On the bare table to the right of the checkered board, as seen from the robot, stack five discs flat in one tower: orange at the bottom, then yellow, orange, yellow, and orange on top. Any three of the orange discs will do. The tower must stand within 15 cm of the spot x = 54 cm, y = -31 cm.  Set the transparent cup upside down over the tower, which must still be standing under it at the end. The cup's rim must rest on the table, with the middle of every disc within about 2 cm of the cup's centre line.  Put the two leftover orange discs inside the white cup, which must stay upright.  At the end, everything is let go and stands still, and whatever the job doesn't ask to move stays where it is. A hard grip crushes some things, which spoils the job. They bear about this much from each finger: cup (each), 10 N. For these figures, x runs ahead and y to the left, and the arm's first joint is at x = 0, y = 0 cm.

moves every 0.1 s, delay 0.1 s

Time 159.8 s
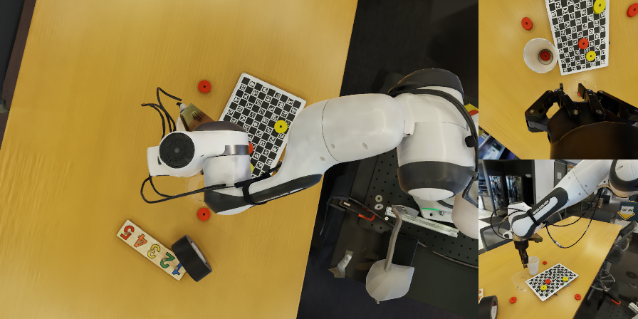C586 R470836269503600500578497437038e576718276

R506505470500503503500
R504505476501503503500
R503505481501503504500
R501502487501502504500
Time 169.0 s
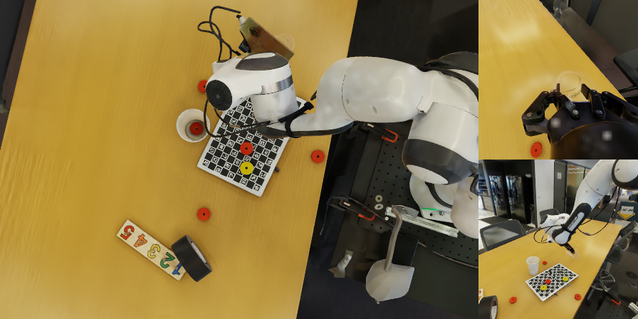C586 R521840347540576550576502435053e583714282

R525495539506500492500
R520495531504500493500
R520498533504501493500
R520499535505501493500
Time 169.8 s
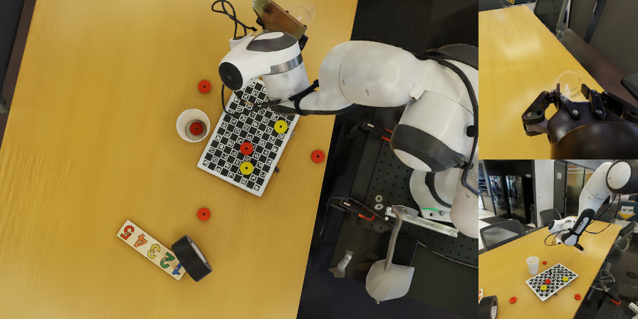C586 R534841368548565559577500437053e581718287

R516512533507502494500
R511509525505502495500
R508512519504502496500
R504513514504502496500
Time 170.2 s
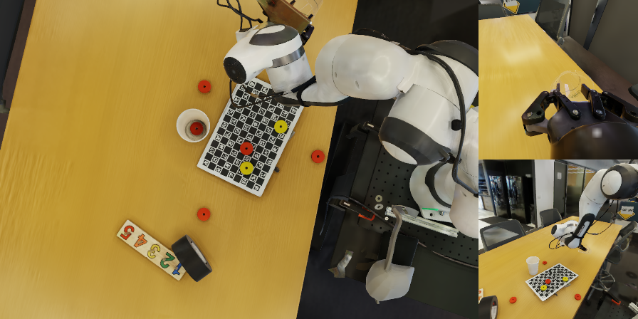C586 R539845376551559562577500437053e578722290

R504513512504502497500
R504512511504502497500
R503508509503502497500
R501506506502502498500
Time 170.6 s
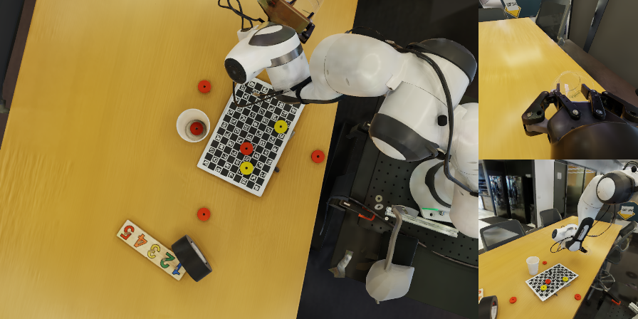C586 R540851379553556564577500437053e575726292

R500504504502502498500
R500504503502502498500
R500504502502502498500
R500505502502502498500
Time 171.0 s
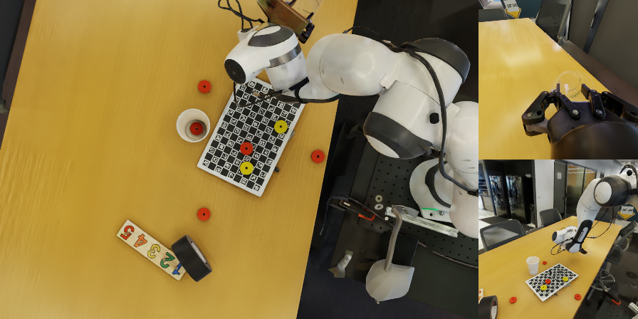C586 R540854380553555565577500437053e574729293

R500503502
hold
R500498501
R500496501
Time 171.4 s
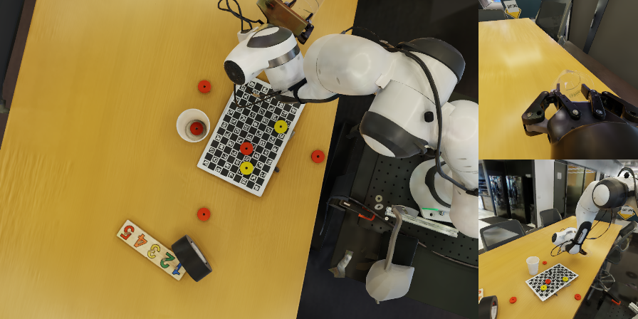C586 R540856380554554565577500437053e573731293

R501495500
R500496500
R499497499
R499499498
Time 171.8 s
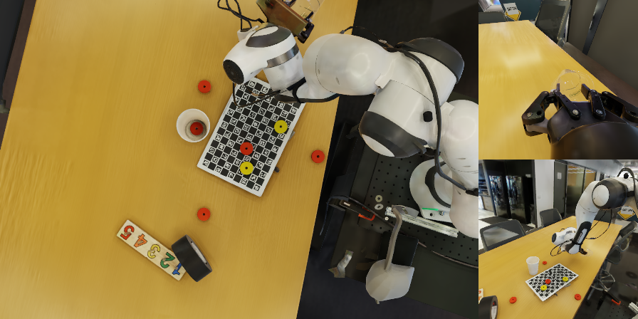C586 R541855381555552565577500436053e572731293

R499501497
R500501498
R501501498
hold
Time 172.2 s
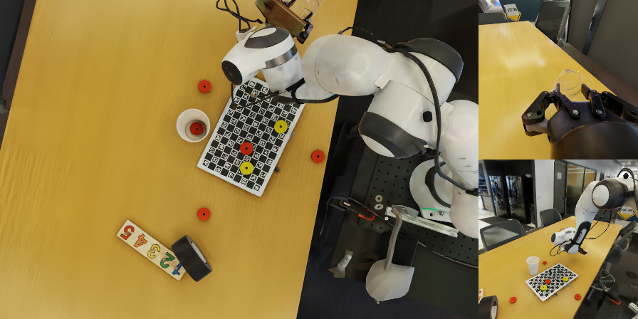C586 R540854380555552565577500436053e572731293

hold
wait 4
R501503499499500500489
R500505499500500500489
R497507495500500500479
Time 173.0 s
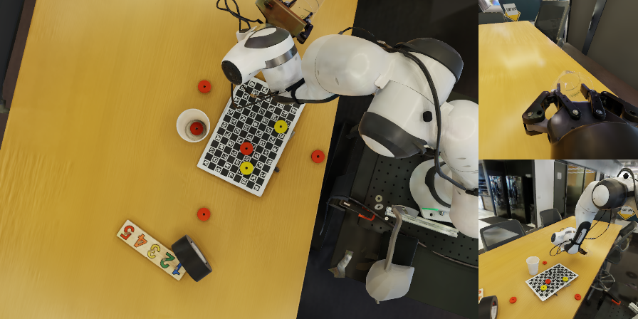C586 R540855380555552565576500435046e572731293

R494509492500500500488
R490512488500500500480
R500500500500500500490
R500500500500500500491
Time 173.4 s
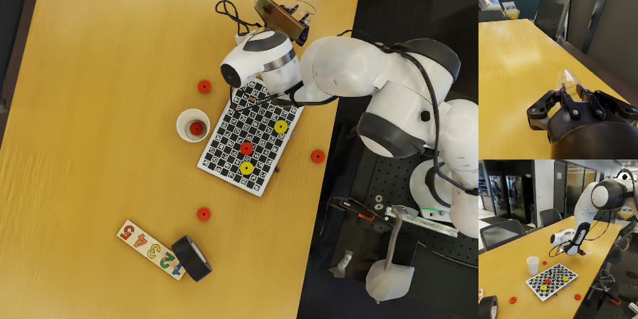C586 R539857378555553564576499435025e572732293

R502498503
R501498502
R500498502
R490503492
R480508482
R479508482
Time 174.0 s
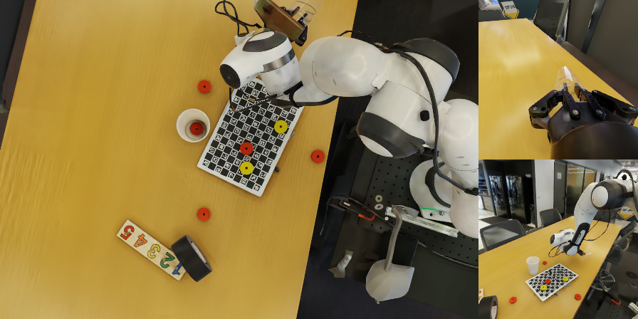C586 R539857377555554564576499435020e571732293

R477503478
R478498478
R477489475500499500536
R477483473499499502536
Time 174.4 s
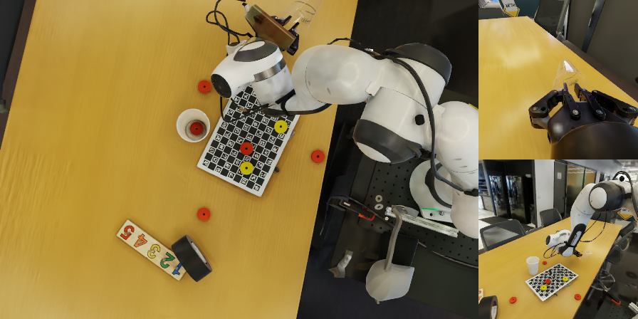C586 R533858371555554564576499435021e569733291

R477480467495499505533
R479477462492499507524
R481476460490499508515
R485479456488498508505
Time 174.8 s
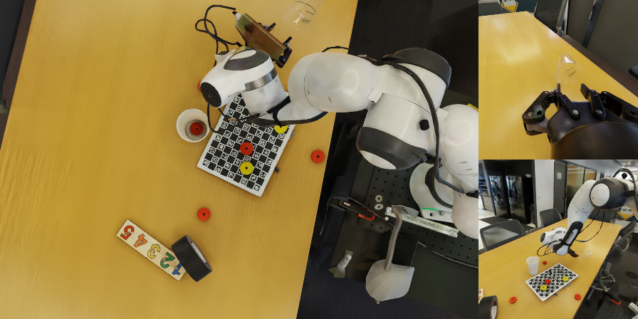C586 R525855362552559561576501435053e570731288

R488483453487498509500
R489488450486497510500
R493492462489497508500
R494495462489497508500
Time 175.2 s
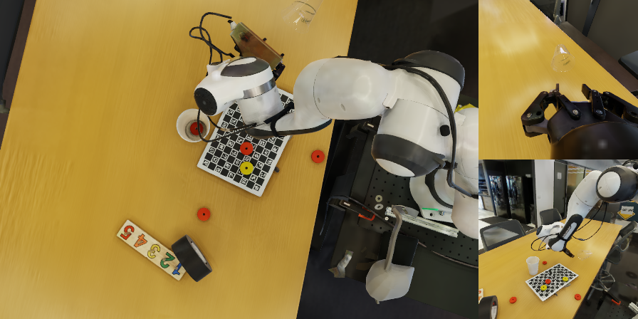C586 R519850349547570554575501434056e574724285

R494497460488497509500
R492498454486497510500
R495497463489497508500
R495496462489497509500
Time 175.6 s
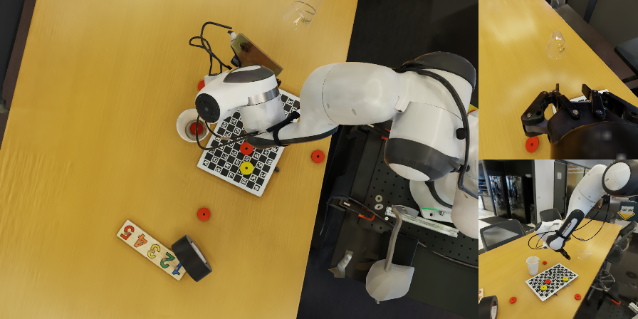C586 R515850337541578547575500434056e577720283

R494497459488497510500
R493498454487497511500
R496497463489497509500
R496496462490497509500
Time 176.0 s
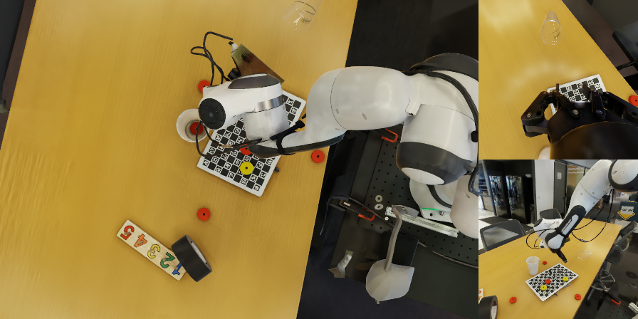C586 R512850324533587537575500434056e581716282

R495497460489497509500
R493498455488497511500
R496497464490497509500
R496498463490497509500
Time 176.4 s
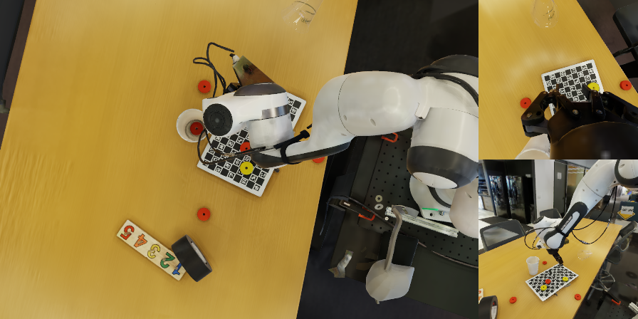C586 R509850313526592529575499434056e583714280

R495499461489497510500
R493501456488497511500
R496500465491497509500
R496503465491497509500
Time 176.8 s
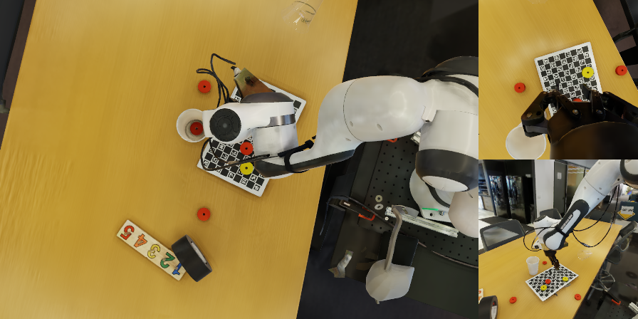C586 R505851302518597519575499434056e585712279

R495507463490497510500
R493510460489497511500
R497507471492497508500
R499513478493497507500
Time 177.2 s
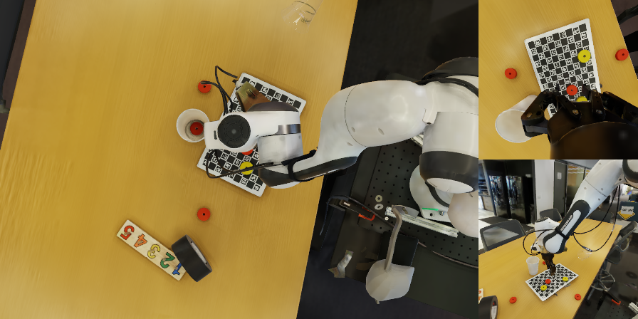C586 R503854290510599509575499434056e586711279

R499517485493497507500
R498521487493497507500
R498522489493498507500
R499517492495498505500
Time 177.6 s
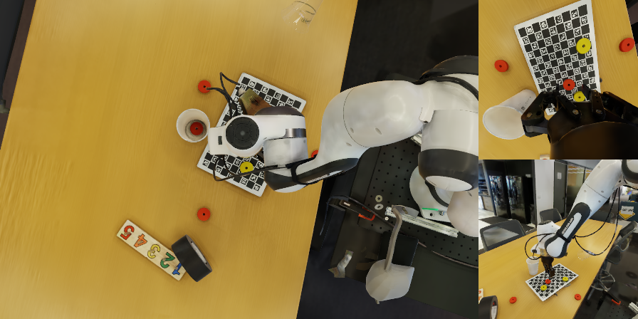C586 R502858285504600504575499434056e585712280

R499514494497498504500
R499512496498497503500
R499511498499497502500
R499512499499497502500
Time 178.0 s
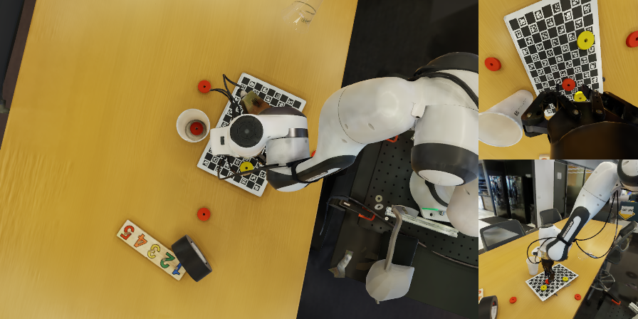C586 R502862284502600501575499434056e583714282

R499512500500497502500
R498513501500497502500
R498512503500497502500
R498509504501497502500
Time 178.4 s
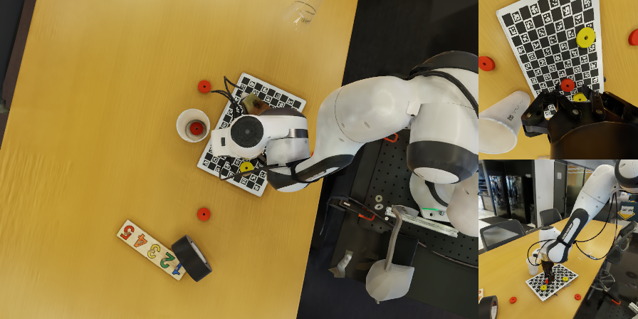C586 R502865283502600499575498434056e582715283

R497506504501497502500
R496503504502497502500
R496502504502497502500
R496502504502497502500
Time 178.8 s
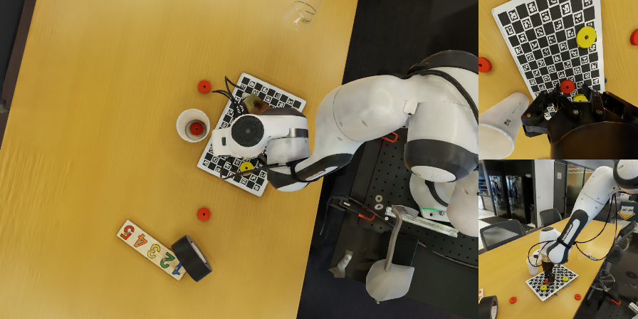C586 R502866283502600499575498434056e582716283

R497502503501497502500
R498502501
R499502499
hold
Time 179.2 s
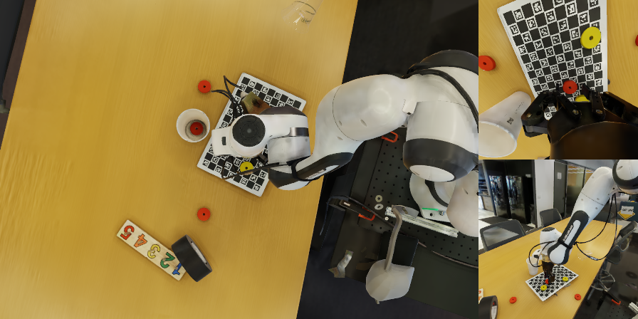C586 R502866284500600500576500435056e581716283

hold
hold
hold
hold
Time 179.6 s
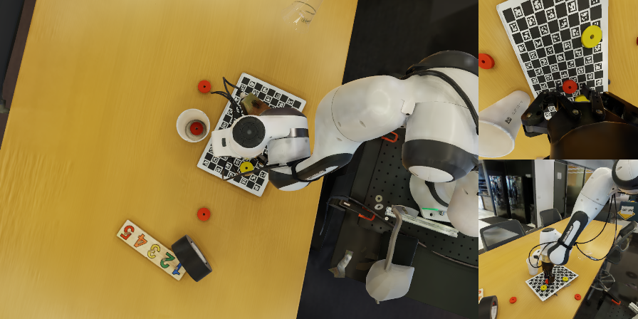C586 R501867283500600500577500436056e581717283

hold
R501499501500500500469
R501499500500500500469
R501499500500500500472
R501499500500500500482
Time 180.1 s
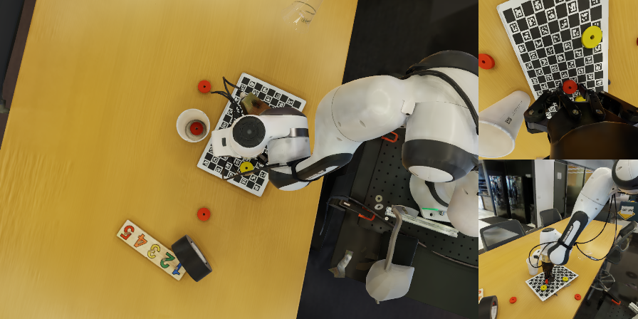C586 R501867284500600500577500436039e581716283

R501499500500500500489
R501499500500500500489
R501499500500500500489
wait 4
R500484500
R500470500
R494449502
R492433504
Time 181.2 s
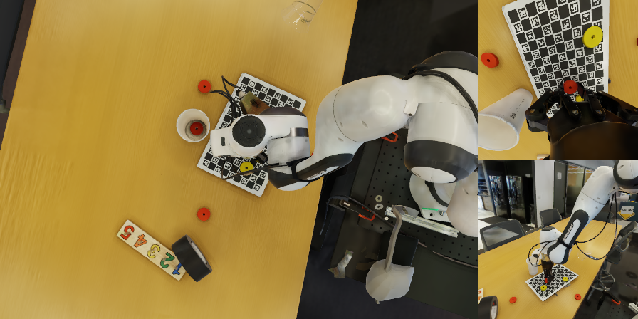C586 R500863284499600500577501437036e583715282

R479429510
R467430515
R460445515
R458461514498501497490
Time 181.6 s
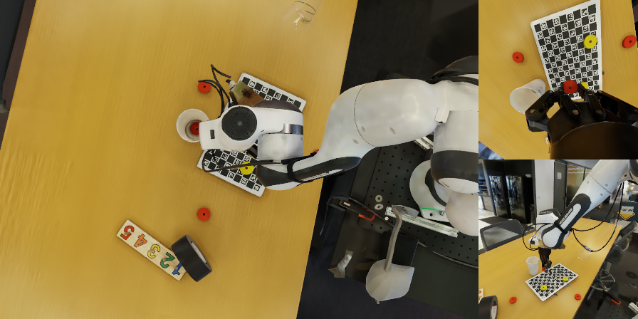C586 R493844288498600502577503437036e589709279

R458473512497501497490
R467486507496501497490
R463491506496501497490
R460493506496501497490
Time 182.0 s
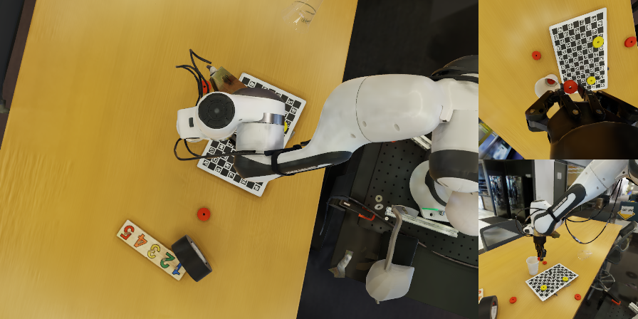C586 R482833293498600503577504436036e588711280

R454492508496501497490
R461494506497501498490
R467513506497501498490
R473531505498500497490
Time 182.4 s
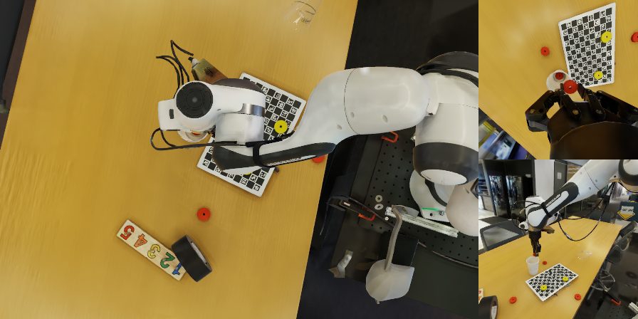C586 R472830296498600501576503435036e582716283

R477542505499500497490
R482546504499500497490
R485543503
R488537502
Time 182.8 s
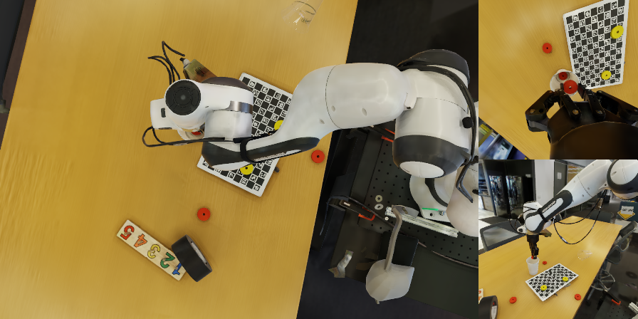C586 R469841297500600500577500436036e576722285

R490530502
R491521501
R492517501
R492515500
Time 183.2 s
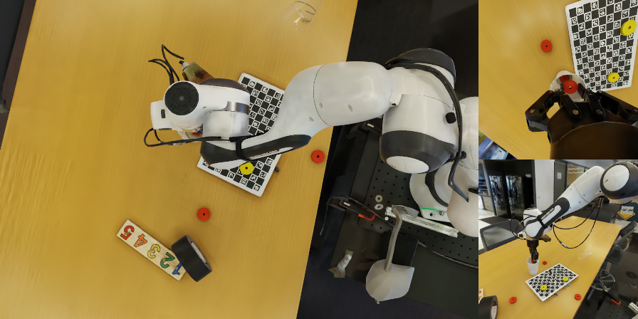C586 R468847297500600499577499437036e573726287

R493515500
R493515500
R493516501
R493516501
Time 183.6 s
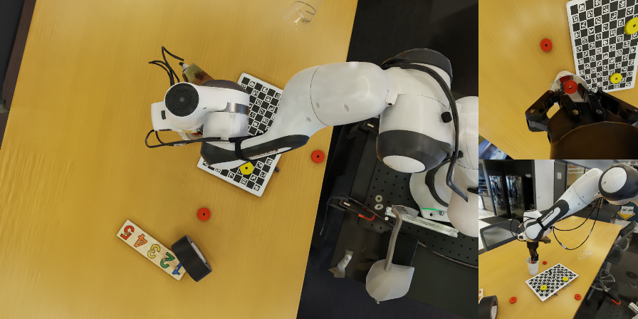C586 R468850297500600499578499437036e572727287

R493515501
R493512501
R493509500
R493507500
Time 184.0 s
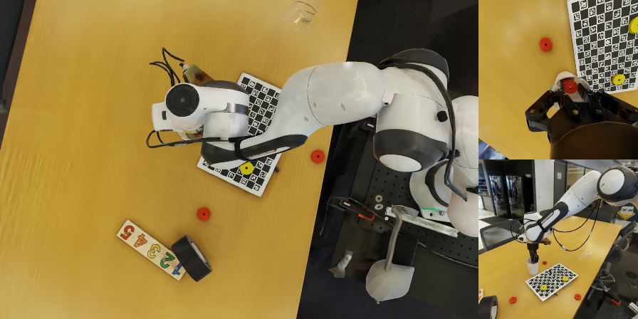C586 R468852297500600499578499437036e572728288

R493506500
R494505501
R494506501
R495506500
